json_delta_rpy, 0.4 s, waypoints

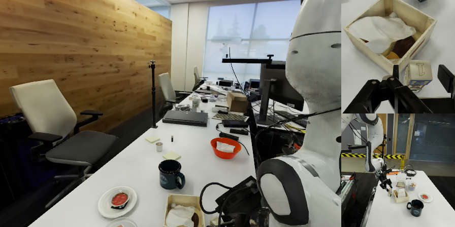R 424 170 82, 53 -47 -70, -67 -75 0, 60. Camera 474 556 564, 24 -91 -33, -97 -25 1

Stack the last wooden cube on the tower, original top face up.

{"arm": {"position": {"x": -22.6, "y": 19.6, "z": 43.3}, "rotation": {"roll": -0.1, "pitch": -0.1, "yaw": -0.1}}}
